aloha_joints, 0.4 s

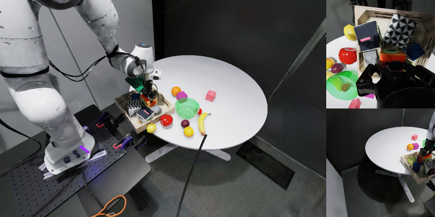R joints 3 17 0 -145 0 159 6, 451 22 87, -4 0 -100, 5 100 0, 69. Camera 55 -542 758, 46 48 -75, 73 -69 0
[0.057, 0.292, -0.008, -2.523, 0.004, 2.775, 0.103, 0.79]

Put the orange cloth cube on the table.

[0.054, 0.138, 0.007, -2.462, -0.009, 2.577, 0.072, 0.33]
